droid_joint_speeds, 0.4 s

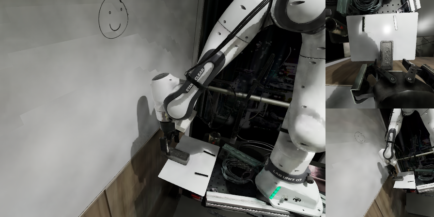R joints -4 10 9 -141 -2 140 7, 427 45 111, -20 1 -98, 1 100 0, 89. Camera 192 615 717, 38 -75 -54, -89 -45 0

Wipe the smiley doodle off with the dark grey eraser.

[0.00, 0.06, -0.01, -0.02, -0.02, 0.07, 0.01, 0.00]
